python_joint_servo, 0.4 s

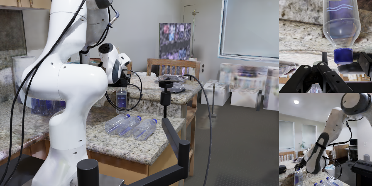R joints 18 19 -7 -136 -3 205 4, 663 145 175, 74 16 -65, -21 98 0, 55. Camera -606 -493 500, 89 37 -26, 38 -92 0
arm.servo_j([0.320, 0.337, -0.117, -2.368, -0.047, 3.583, 0.077])
arm.gripper.move(0.055)

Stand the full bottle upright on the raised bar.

arm.servo_j([0.292, 0.360, -0.096, -2.339, -0.071, 3.583, 0.089])
arm.gripper.move(0.052)
